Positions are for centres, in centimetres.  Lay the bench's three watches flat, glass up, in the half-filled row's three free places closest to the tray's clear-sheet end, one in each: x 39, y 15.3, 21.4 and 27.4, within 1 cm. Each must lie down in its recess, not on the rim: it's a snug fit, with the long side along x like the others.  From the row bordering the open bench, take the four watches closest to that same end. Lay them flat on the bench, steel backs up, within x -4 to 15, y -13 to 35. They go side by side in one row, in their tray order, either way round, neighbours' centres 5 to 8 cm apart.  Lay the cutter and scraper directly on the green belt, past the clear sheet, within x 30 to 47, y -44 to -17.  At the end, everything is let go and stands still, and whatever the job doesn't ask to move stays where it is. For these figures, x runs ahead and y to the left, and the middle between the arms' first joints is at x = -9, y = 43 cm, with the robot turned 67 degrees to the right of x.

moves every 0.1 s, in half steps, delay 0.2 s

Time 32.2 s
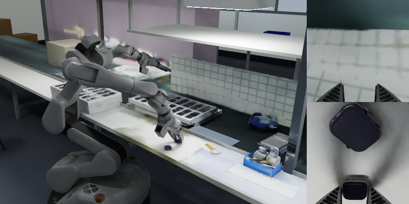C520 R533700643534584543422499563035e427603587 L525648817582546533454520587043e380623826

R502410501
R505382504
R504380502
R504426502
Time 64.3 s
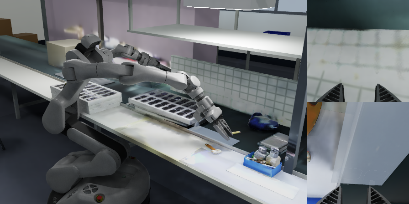C520 R595689629555577468558492581034e466614637 L525648817582546533454520587043e380623826

R428512489505526518500e502490510
R438510496506522516500e503492512
R455504497503516512500e502494514
R476498500499508506500e501496512
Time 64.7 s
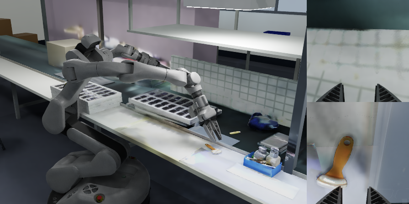C520 R578693626536585462575498566034e466613638 L525648817582546533454520587043e380623826

R493496501e500498504
R499498493
R502498492
R501500494
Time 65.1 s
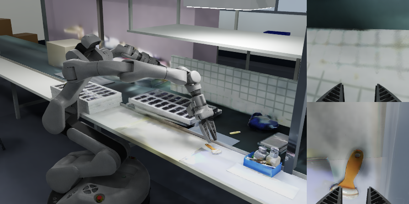C520 R576693627533586462576499564034e467612640 L525648817582546533454520587043e380623826

R497502497
R497504497
R498502495
R500500496
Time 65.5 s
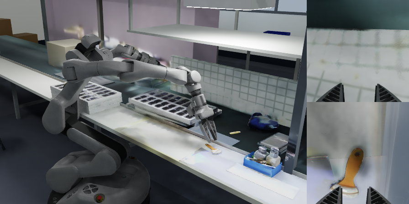C520 R576692627533586461576499564034e467612640 L525648817582546533454520587043e380623826

hold
hold
hold
hold
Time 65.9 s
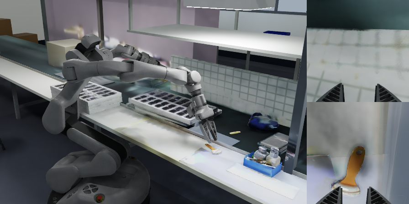C520 R577692626533586461577499564034e467612639 L525648817582546533454520587043e380623826

R500502500
R500504500
R498506499
R498506499
R500504500
R503502499
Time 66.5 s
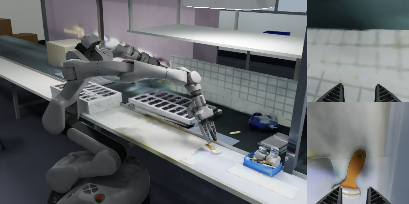C520 R576694627533586461576500565034e467612639 L525648817582546533454520587043e380623826

R503502497
R503502497
R501504498
R501504498
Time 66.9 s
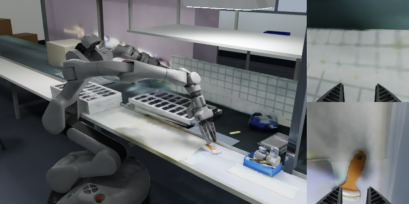C520 R576694627533586461576500565034e466612639 L525648817582546533454520587043e380623826

R501504498
R503504497
R501504498
R500506500
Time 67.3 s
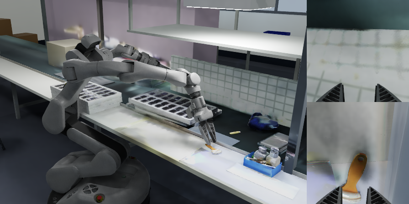C520 R576696626533586461576500564034e466613638 L525648817582546533454520587043e380623826

hold
R503502497
R503504497
R501504498
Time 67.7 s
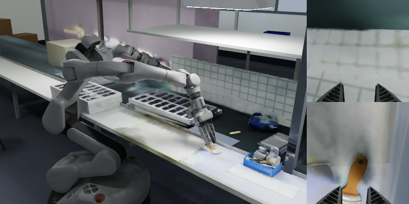C520 R575696626533586461576500565034e466613638 L525648817582546533454520587043e380623826

R500504500
R501504498
R503502497
R503504499
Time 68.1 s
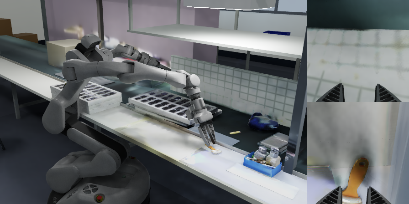C520 R575698626533586461576500565034e466613638 L525648817582546533454520587043e380623826

R501504498
R501506498
R501504498
R501504498
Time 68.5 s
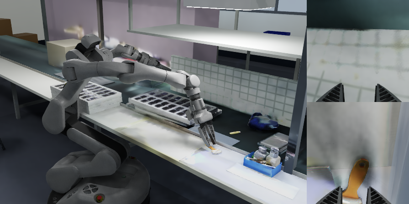C520 R575698626533586461576500565034e466613638 L525648817582546533454520587043e380623826

R501506498
R501506498
R500508500
R500506500
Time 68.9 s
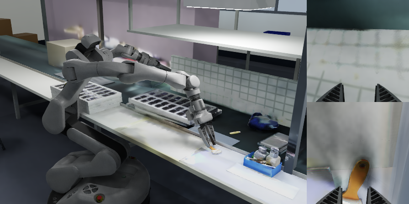C520 R575699626533586461576500565034e466614638 L525648817582546533454520587043e380623826

R501506498500502500500
R501506498
R499508502e501494503
R500506500e500490500
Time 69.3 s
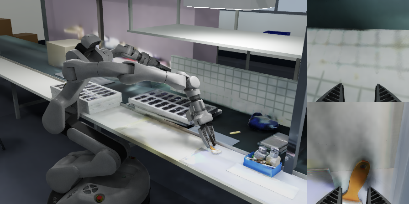C520 R575700626533586460577500564034e466614638 L525648817582546533454520587043e380623826

R500500500
R500500500
R500498500
hold
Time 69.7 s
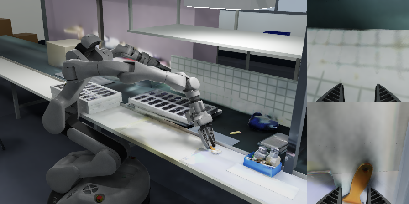C520 R575701625533585460577501564034e466613638 L525648817582546533454520587043e380623826

hold
R499500502e501508507
R499500502500502500495e501508507
R497506497499502502495e501508507
R500502504500500500492
